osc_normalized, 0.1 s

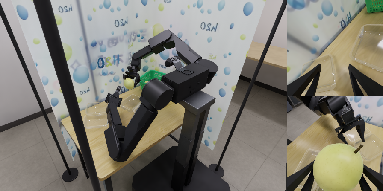R 411 81 217, -41 69 -59, 86 51 -1, 78. L 436 208 131, 76 -42 -50, -63 -66 -41, 60. Camera -484 703 864, 63 -53 -56, -65 -76 0

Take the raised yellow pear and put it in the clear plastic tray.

[-0.013, 0.018, 0.003, 0.019, 0.011, 0.010, -0.41, -0.025, -0.025, 0.025, 0.045, -0.074, -0.047, -0.33]
